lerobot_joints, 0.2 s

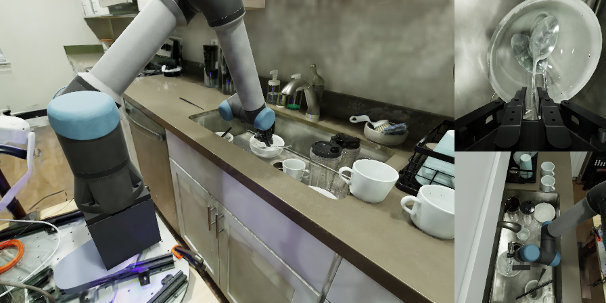R joints -182 -40 106 -176 -99 260, 669 77 -101, 34 -17 -92, 94 14 32, 14. Camera -41 -499 362, 54 68 -50, 78 -63 0
{"j1.pos": -181.6, "j2.pos": -40.4, "j3.pos": 105.9, "j4.pos": -176.0, "j5.pos": -99.4, "j6.pos": 260.1, "grip.pos": 17}

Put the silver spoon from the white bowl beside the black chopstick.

{"j1.pos": -181.4, "j2.pos": -39.7, "j3.pos": 105.4, "j4.pos": -176.3, "j5.pos": -99.4, "j6.pos": 260.2, "grip.pos": 17}
